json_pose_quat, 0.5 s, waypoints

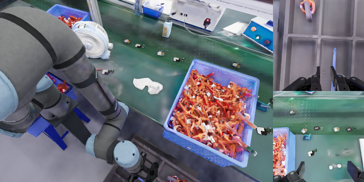R 373 -535 409, 46 0 -89, 2 -100 1, 88. L -1 -51 -105, 5 -17 -98, -100 -7 -4, 25. Camera -88 -82 698, 48 30 -82, 54 -84 0
{"right": {"position": [0.373, -0.535, 0.409], "rotation": [0.001, 0.971, 0.009, 0.238], "gripper": 0.088}, "left": {"position": [-0.001, -0.051, -0.105], "rotation": [0.046, 0.727, -0.680, 0.079], "gripper": 0.025}}

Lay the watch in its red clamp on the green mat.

{"left": {"position": [0.054, -0.192, -0.109], "rotation": [0.132, 0.746, -0.616, 0.216], "gripper": 0.026}}
